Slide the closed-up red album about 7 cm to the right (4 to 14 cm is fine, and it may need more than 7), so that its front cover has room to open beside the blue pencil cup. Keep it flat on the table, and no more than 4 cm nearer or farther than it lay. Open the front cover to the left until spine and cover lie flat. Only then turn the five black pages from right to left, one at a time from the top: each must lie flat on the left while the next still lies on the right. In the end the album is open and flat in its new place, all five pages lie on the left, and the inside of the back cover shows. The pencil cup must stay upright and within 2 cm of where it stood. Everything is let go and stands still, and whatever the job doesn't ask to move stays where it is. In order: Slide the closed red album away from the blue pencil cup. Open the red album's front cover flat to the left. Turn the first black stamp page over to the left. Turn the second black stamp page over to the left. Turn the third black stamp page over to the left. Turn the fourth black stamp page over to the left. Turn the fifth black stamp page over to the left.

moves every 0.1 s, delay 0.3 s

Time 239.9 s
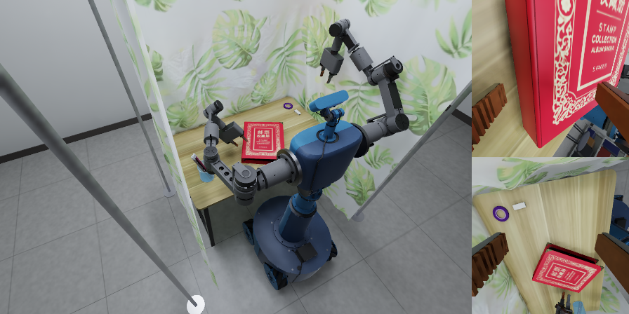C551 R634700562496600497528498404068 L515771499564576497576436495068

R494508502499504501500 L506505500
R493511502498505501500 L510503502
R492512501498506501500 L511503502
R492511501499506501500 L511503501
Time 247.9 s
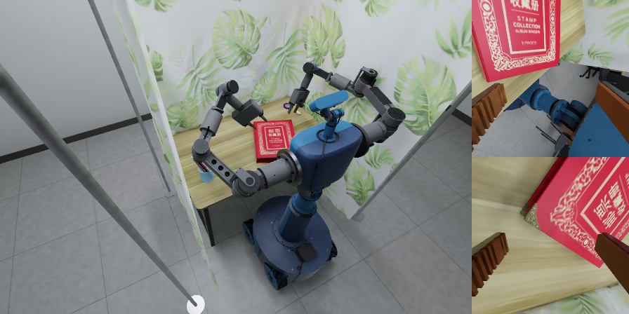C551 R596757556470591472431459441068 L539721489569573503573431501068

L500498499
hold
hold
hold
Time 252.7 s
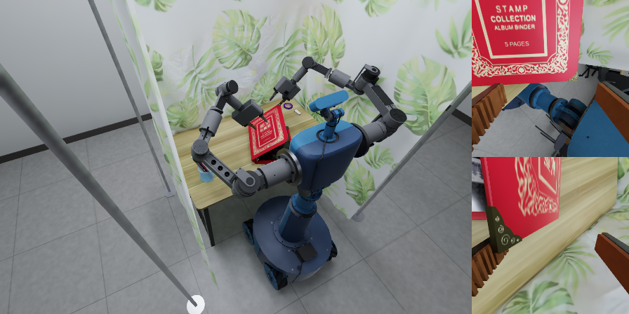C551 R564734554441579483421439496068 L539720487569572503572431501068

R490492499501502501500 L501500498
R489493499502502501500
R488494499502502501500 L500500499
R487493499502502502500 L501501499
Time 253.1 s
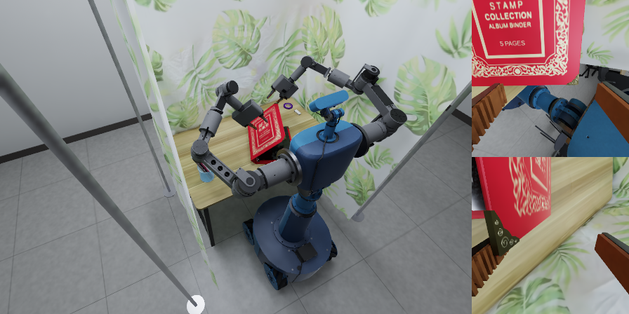C551 R559731554439578487421438498068 L539721487569572503572431501068

R487493499502502502500 L501501499
R487493499502502501500 L500500498500499500500
R487493498502502501500 L500500498
R488494498502502501500
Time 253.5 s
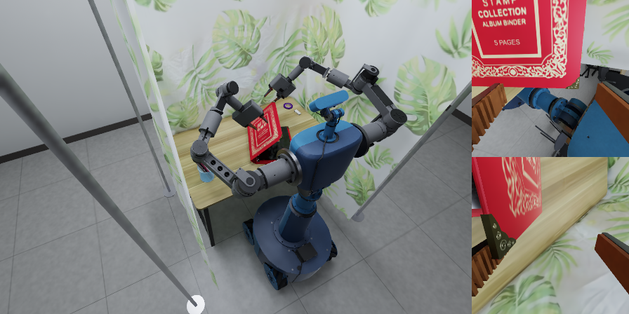C551 R554728554437577492423437499068 L539721487569572503572431501068

R489495499502502502500 L501500499
R487495499503502502500 L501501499
R487495500503501502500 L501501499
R486495499503501502500 L501500498
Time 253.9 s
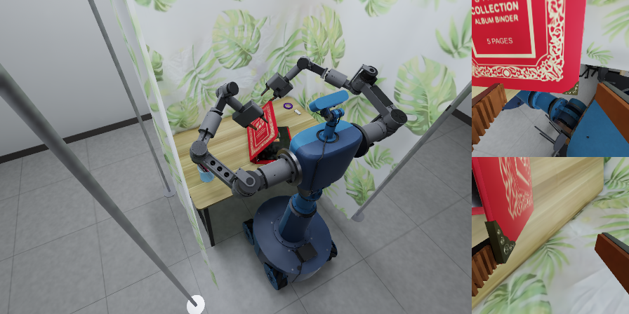C551 R549725553435576496424435500068 L539721486569572503572431501068

R486496499503501502500
R486496499503501502500 L500501499
R492497499
R492498499502501502500
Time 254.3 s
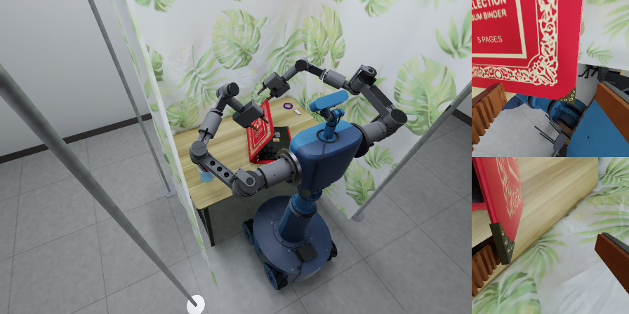C551 R543723553433574500426433498068 L540721485569572503572431501068

R488498500503501503500
R486497500504500502500
R486497499504500502500
R486498498504500502500
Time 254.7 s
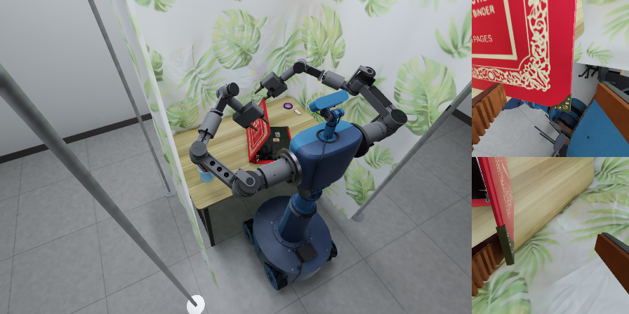C551 R538721553430571505428430496068 L540721485569572503572431501068

R486498499504501502500
R491499499
R499498499 L494500499
R504496500 L488501499
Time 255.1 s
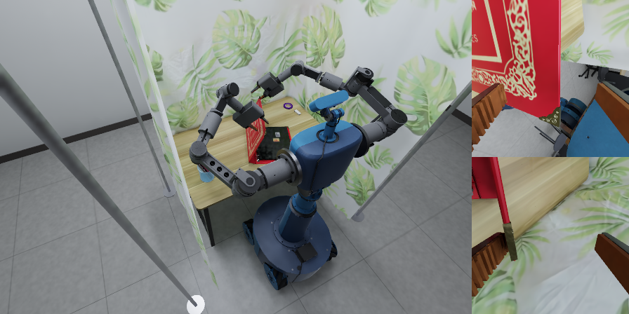C551 R533720553428569509430429493068 L540721485569572503572431501068

R505494500500500499500 L486502500
R505494500 L486502500
R505494499500500498500 L486502500
R506495500 L486502500
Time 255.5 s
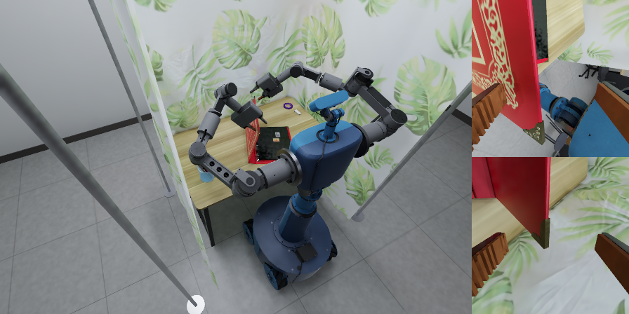C551 R533719553429569509430429493068 L536721485569572504572431501068

R505494499 L486502500
R504496500 L490501500
R504501501500499498500 L490502499
R505506501501498497500 L487503499
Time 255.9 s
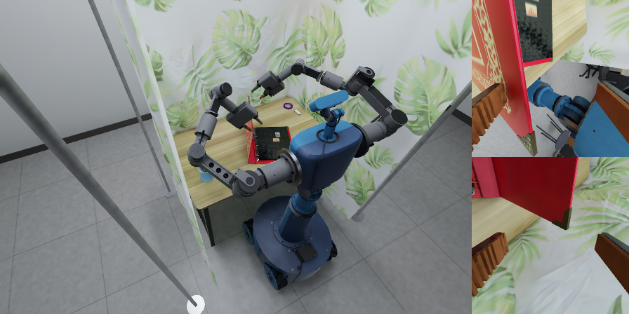C551 R535717552430571509429430493068 L530722485569572504572431501068

R504507500 L486503500
R505507502501498498500 L486502500
R506507503 L486502500
R505508500500498498500 L486502500
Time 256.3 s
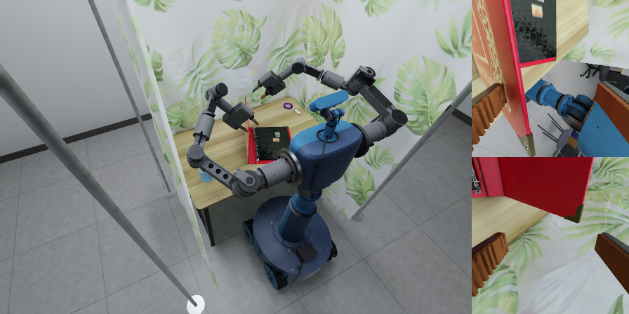C551 R537718552432572509427432490068 L525723485569572504572431501068

R506508502501498498500 L486503499
R504505501 L490502499
R504505501500499498500 L490503500500499500500
R505507502500498498500 L488504500
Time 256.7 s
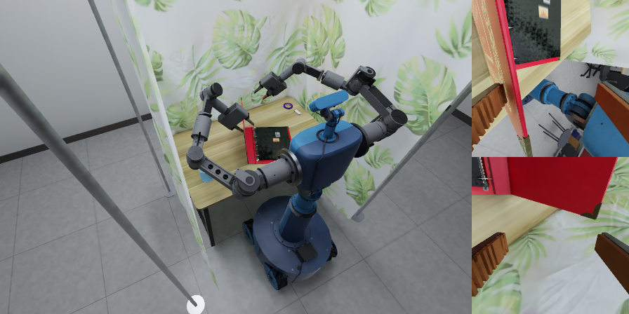C551 R539721553433574507426434488068 L519724485569572504572431501068

R505508500501497498500 L487504500
R506507501501498498500 L487504500
R506507501500498498500 L486505499
R506507502500498498500 L486505499
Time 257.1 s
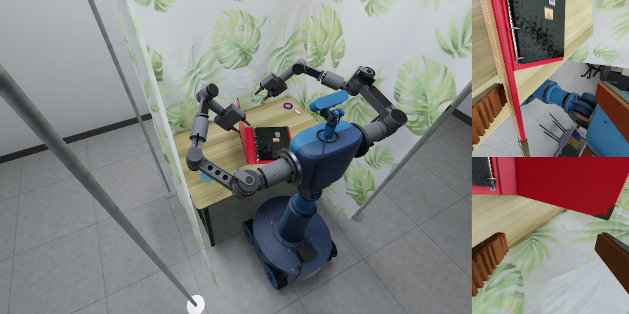C551 R541724553435576506424436485068 L515725485569572504572431501068

R506507501501498498500 L487504500
R504505500 L491503500
R504505501500498499500 L491504500501499500500
R505507501500498498500 L489506499
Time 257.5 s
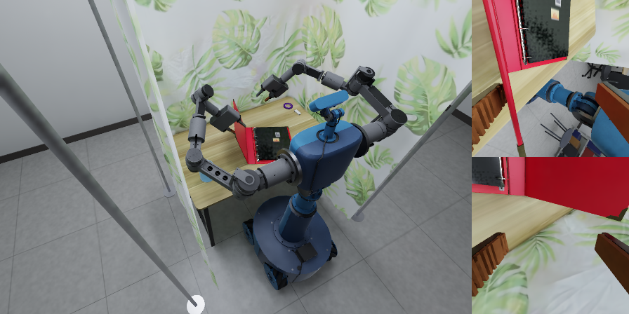C551 R544727554437578505423439482068 L508727484569572504572431501068

R506508501500498498500 L487507499
R506507501501498498500 L487507500
R506507501501498498500 L488507500
R506507501500497498500 L488507500
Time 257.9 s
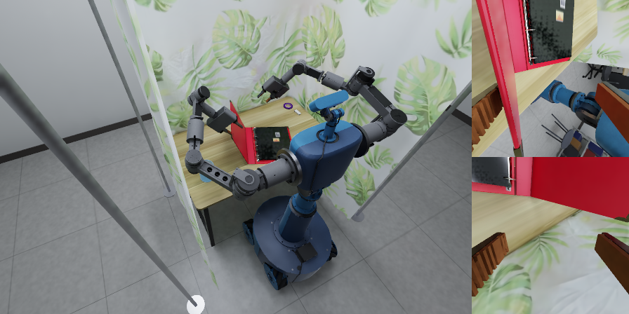C551 R546730554439579504422441479068 L504729484569572506572431501068

R506507501500498498500 L488507500
R504505500 L491505499
R504505500501498499500 L491506499
R506506501501498498500 L490508500501499500500
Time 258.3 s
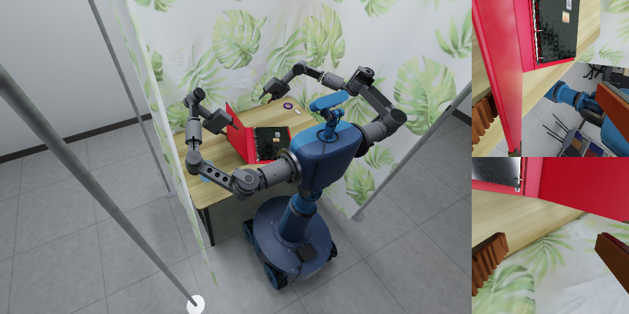C551 R548732554441581502421443477068 L499732484569572506572431502068

R507507501500498498500 L490509500
R506507501500497498500 L489509500
R506507501 L489509500
R506507499500498498500 L489509499
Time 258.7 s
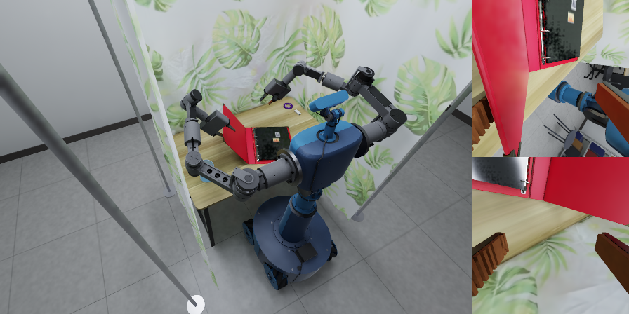C551 R550735554443582501421445474068 L495735484569572507572431501068

R507507501500497498500 L489509499
R504505500 L492507500
R504505500500499499500 L493507500
R506506500501498498500 L492509500
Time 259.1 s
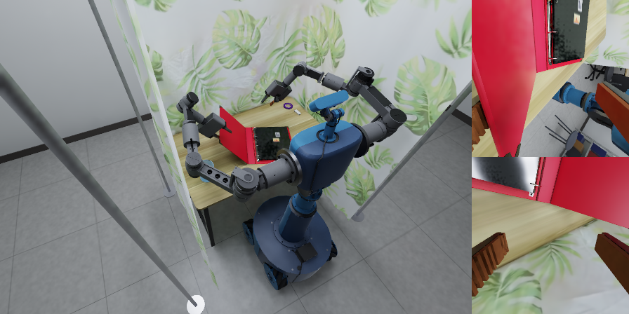C551 R553738555445584499420447470068 L489739484569572507572431502068

R507507500501497498500 L491511500
R507507501500497498500 L491511499
R506507501 L491511499500499500500
R506507499500498499500 L491511500
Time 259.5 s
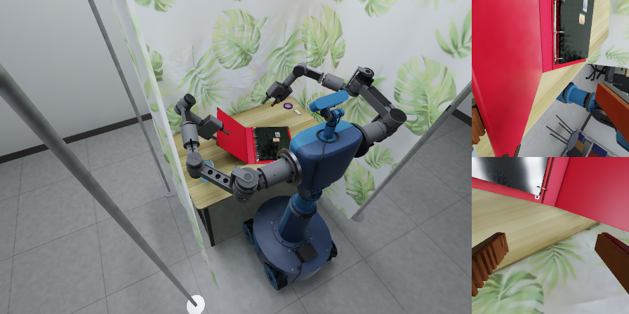C551 R555740554447585498420449468068 L486742484569572507572431502068

R507507499500497498500 L492511500
R505505501 L494508500
R504505500500498499500 L494508499
R506506500500497498500 L493511499501500501500
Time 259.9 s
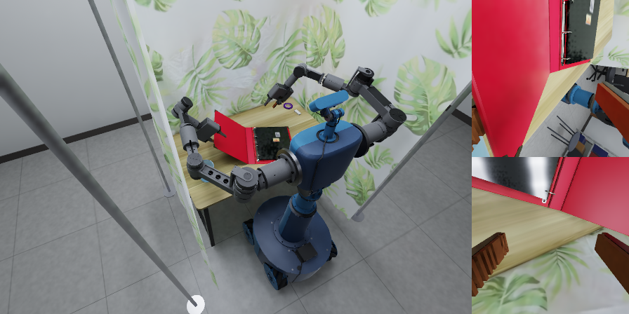C551 R558743555449586496420451465068 L482747484569572508572431502068

R506506500 L493512500
R506506499500498499500 L493512500
R507507500500497498500 L494513500
R507507500500497498500 L494513500500499501500
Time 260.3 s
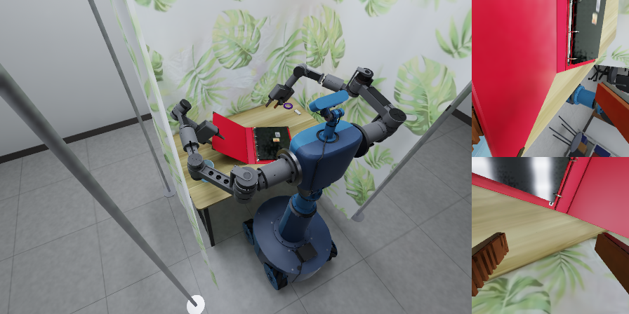C551 R560745554451587495420453462068 L480751484569572508573431502068

R506506499500497499500 L493512500
R505505500 L495509499
R505505500500499499500 L496509499
R506506500500498498500 L495512500500500501500
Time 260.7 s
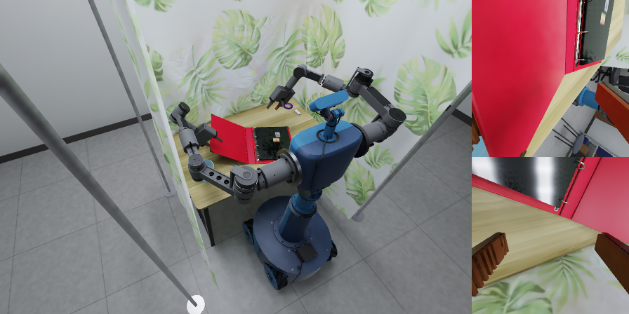C551 R563748554453588493421455459068 L477756484568573509573432502068

R507506499500497498500 L495513500
R507506499500497498500 L496513500501500501500
R507506499500497498500 L496514500
R507506499500497499500 L495513500
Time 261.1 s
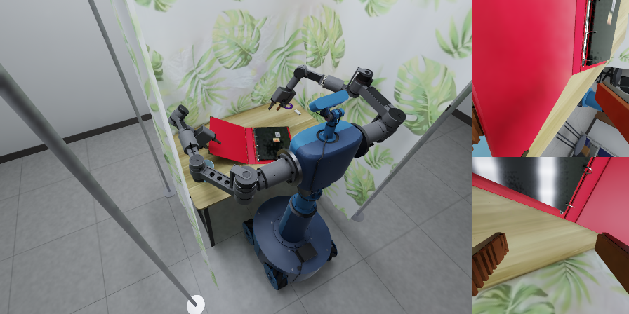C551 R565750554455589491421456456068 L475761483567574509574433502068

R507507499500497499500 L495513500500499501500
R505505500 L497510500
R505504500500499499500 L497510499
R506505500500498498500 L497513500500500501500
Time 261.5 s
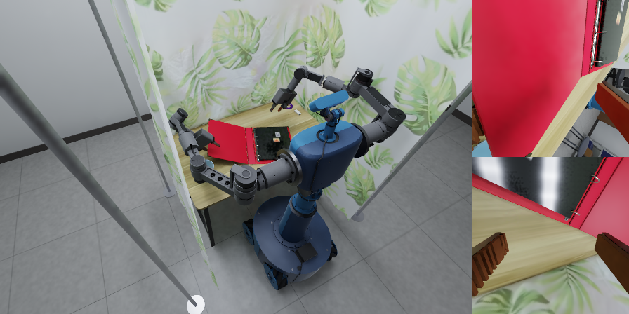C551 R568753554457590489423458453068 L473767484566575510575434502068

R507506499500497498500 L498514500
R507506499500497499500 L498514500501499501500
R507506499500497499500 L498514500
R507506499499497498500 L497514499
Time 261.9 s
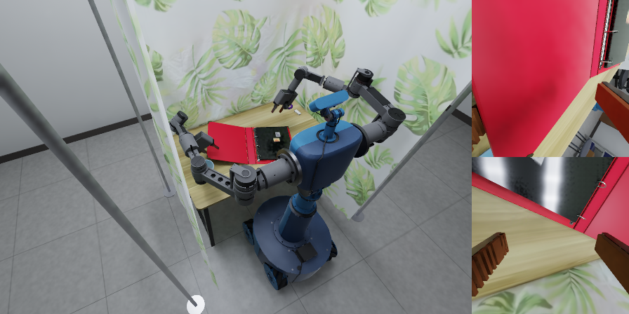C551 R570755553460591488423459451068 L471772483565575510576435502068

R507506499499497498500 L497514500501500501500
R505505499 L499510500
R507506499500498499500 L494504499501499502500
R510508499500496498500 L488501499501498504500
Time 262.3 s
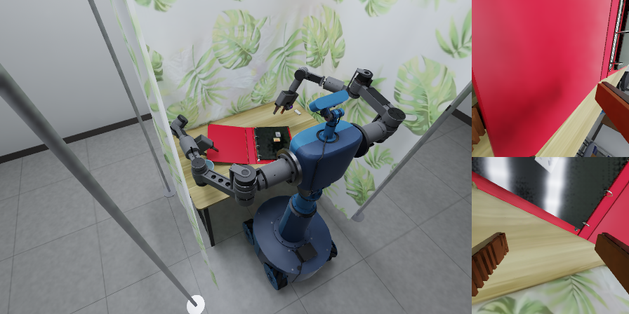C551 R574757553462592486424461448068 L470778484564576512576436502068

R511509498499495498500 L485501499501499504500
R511509498499496498500 L485501500502499504500
R510508498499497499500 L488501500501499504500
R508506498499497499500 L500500499499500501500
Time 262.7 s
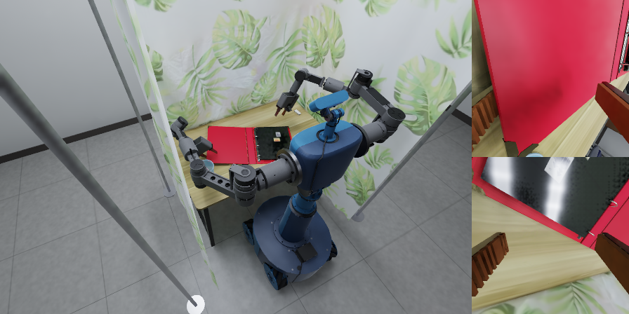C551 R577760552465592483427462443068 L466779483560578514579439502068

R508505499500497499500 L511499500498502498500
R507505499500497499500 L515499500498502497500
R507505499499497499500 L515500499498502498500
R507505498499497498500 L514500499497503498500
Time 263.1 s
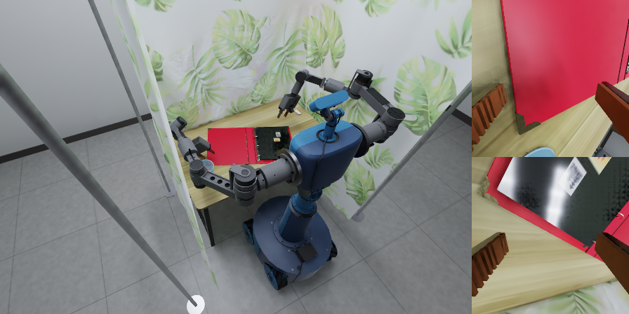C551 R581763551468593481429463440068 L465779483559580514580440502068

R507505498500497498500 L514499499497502497500
R507505498500497499500 L515499499498502497500
R506504499 L512499499498502498500
R506505499499498499500 L510499504
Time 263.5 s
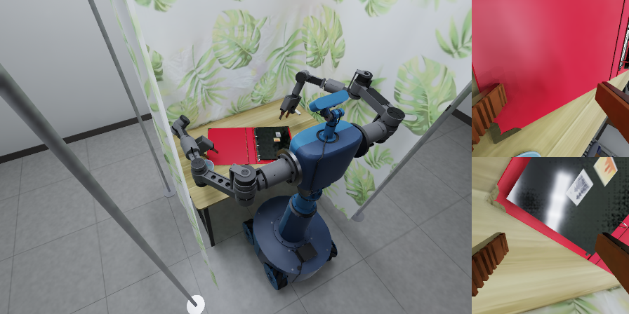C551 R583765551471593479431464437068 L471779483562578509578438502068

R507505499499497499500 L510500509501500500500
R507505498499497499500 L511500510
R507505498499497499500 L511499509
R507505498499497499500 L511499509501499500500
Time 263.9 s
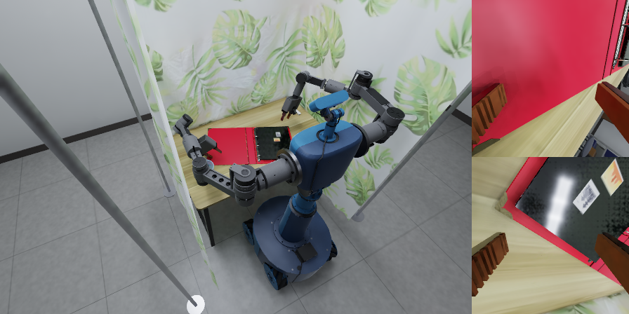C551 R586767550472593477433464435068 L476779484564577507577436502068

R507505498499497499500 L511499510
R507505498 L509499509
R506504498500498499500 L507499507501500499500
R502502499 L504500507502499499500
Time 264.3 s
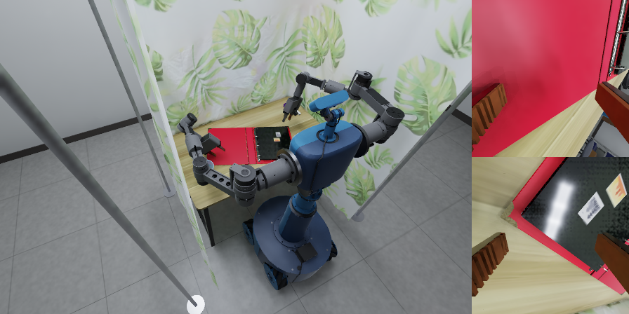C551 R589769549475593475435464433068 L480779488563577508577436502068

R500502500 L502500509502498500500
R499502499 L502499509502498500500
R499502499 L501499509
R500502500 L501500508502499500500
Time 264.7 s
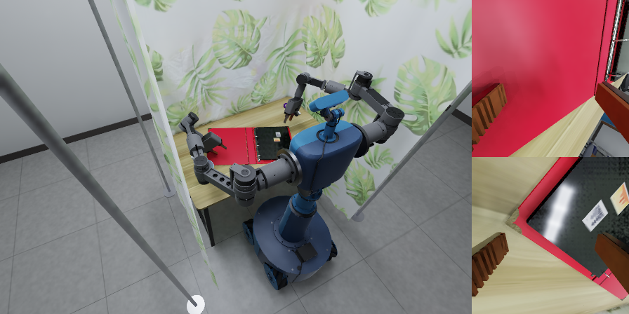C551 R591770549476594474436465432068 L482778492564576511577436502068

R500502500 L502500507502499500500
L501500506501498500500
R499501499 L501500505
L501500505501499500500
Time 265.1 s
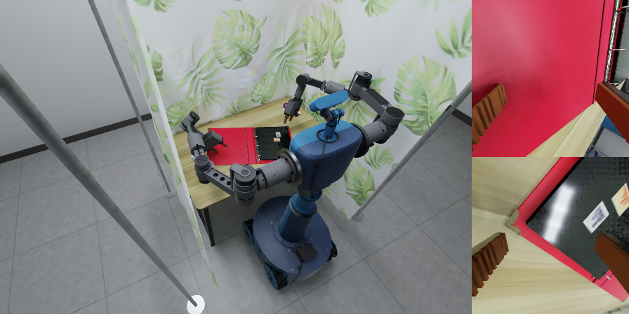C551 R591771549476594474436465432068 L483778495564576514576436502068

R500501500 L501500505
R500502500 L501500504501500500500
L501500503502500500500
L501500503
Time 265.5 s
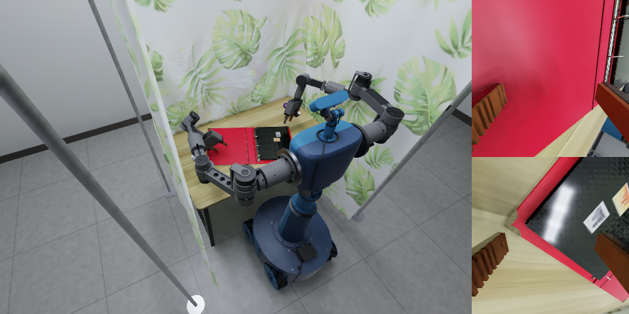C551 R590771549476594474436465432068 L483778497563576517576436503068

L500499503
R500501500 L500500503500499500500
L501500503
R500501499 L501500502
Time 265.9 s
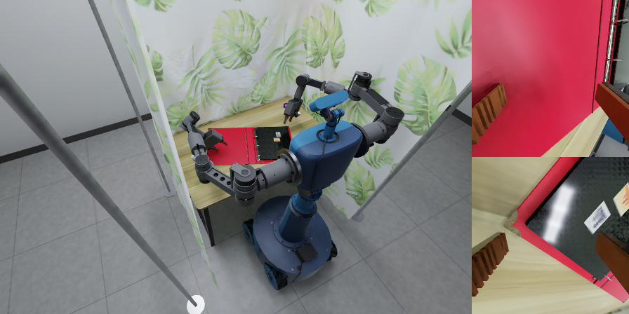C551 R590772549476594474436465432068 L483778499563575518577436502068

L501500502501500500500
L500500502
R499501500 L500500502501499500500
L501500503
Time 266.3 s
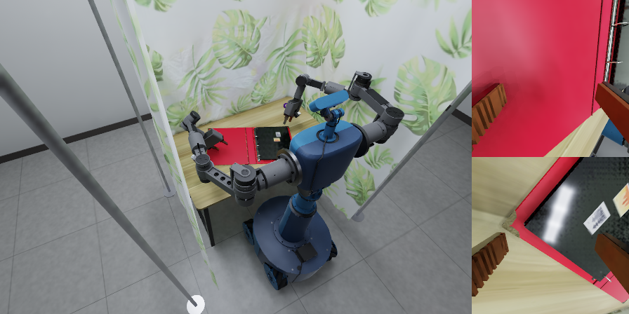C551 R590772548476594474436465431068 L484778500563575519577436502068

L500500503
L500499502
R500501499 L501499502501499500500
L501500502
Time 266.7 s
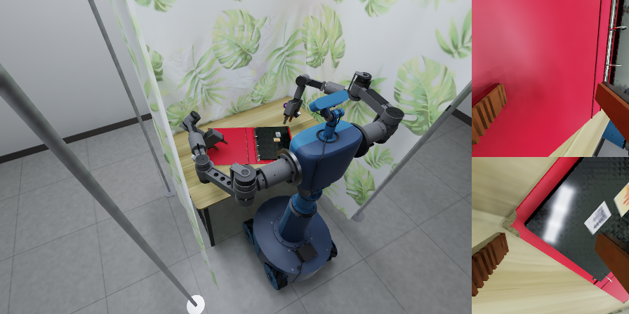C551 R590772548476594474436465432068 L484778501563575520577436502068

hold
hold
hold
hold
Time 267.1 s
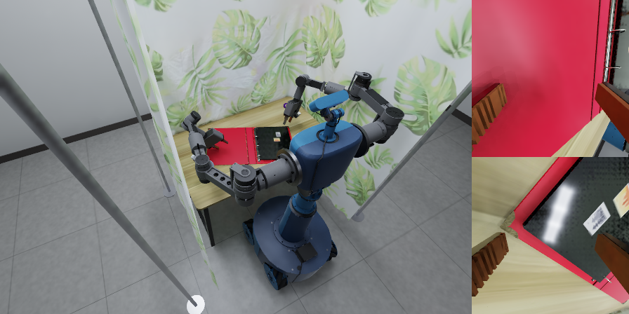C551 R590772548476594474436465431068 L484778501562575521577436502068

R500501499 L500500499
R500502499 L500501498
R499502499 L499501498499501500500
R499502499 L500501497
R500502498 L501501498
R500501498 L500501497
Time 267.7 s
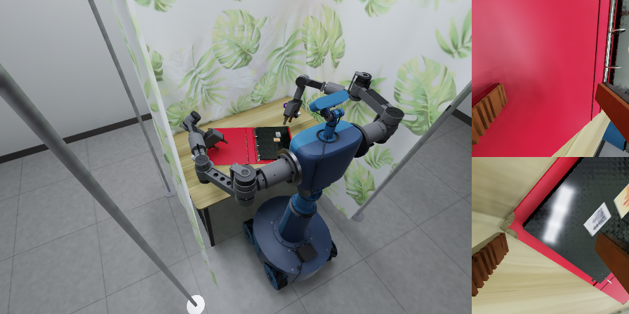C551 R590773548476594474436465432068 L484778501563575521576436502068

R500501498 L500501497
R499502499 L500501498499500501500
R500502499 L500501498
R500502498 L500501498
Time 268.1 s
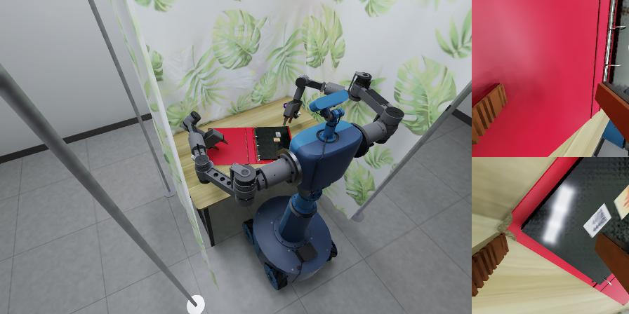C551 R590774547476594474436465431068 L484778500563575520576435502068

R499502498 L499501498
R500502499500499500500 L500501498499500500500
R500502499 L500501497
R500502499 L500501497
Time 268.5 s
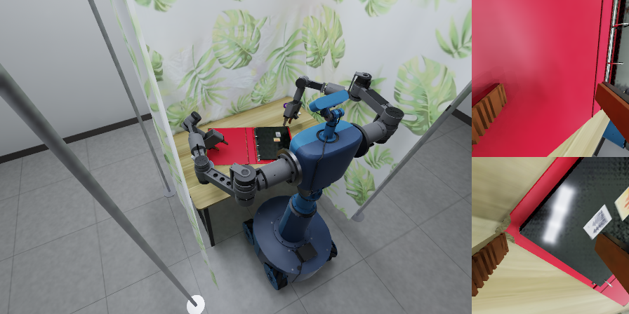C551 R590774547476594474436465432068 L484778499562576520577436502068

R499502498 L500501498
R499502499 L500501498499501500500
R500502499
R500502499
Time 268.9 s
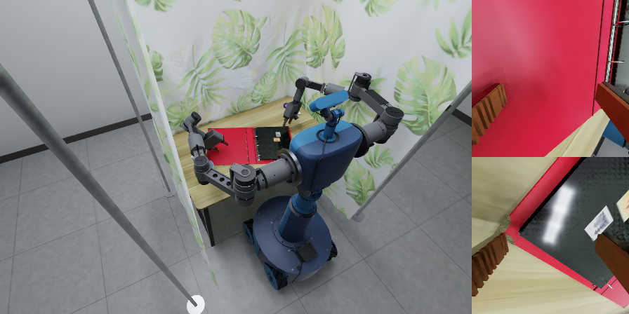C551 R590775546477594474437465431068 L484779499562576519577436503068

R500503499
R500503499 L500501500
R500502500
R500502500
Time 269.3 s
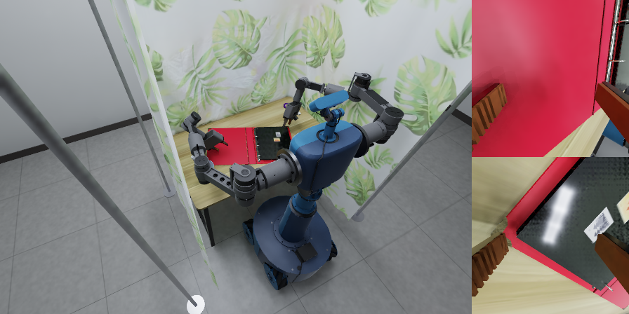C551 R589776546477594474437465431068 L484779498562576518577436503068

R500503499
R500502499
R500502499 L500501500
R499502500
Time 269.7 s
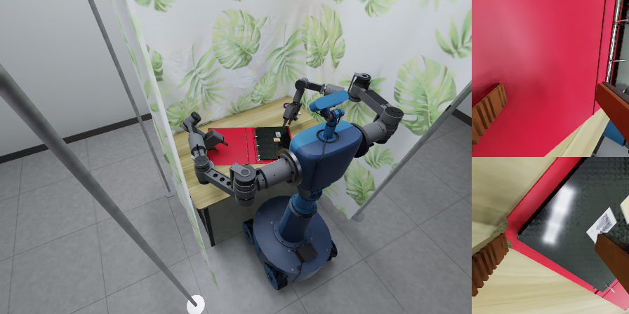C551 R589777546477594474437465431068 L484779498562576518577436503068

R499503500
R500503500 L500501500
R500502499
R500502499
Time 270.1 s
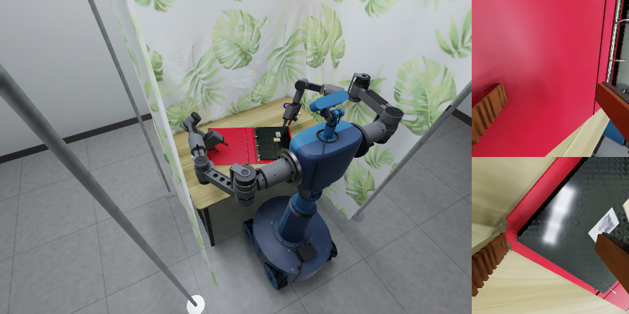C551 R589778546477594474437465431068 L484779498562576518577436503068

R500503500
R500502500 L500501500
R500502500
R500502500
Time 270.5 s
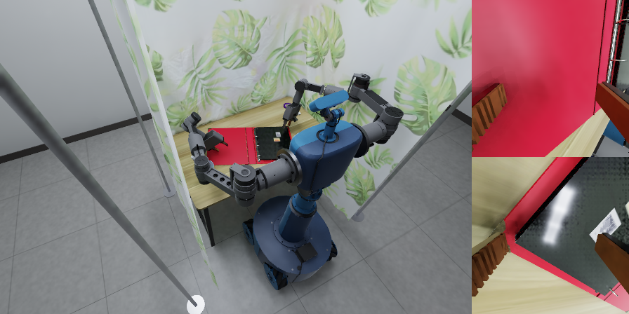C551 R589779545477594474437465431068 L484779498562576518577436503068

R500503500
R500503500 L500501500
R500503500
R499502500
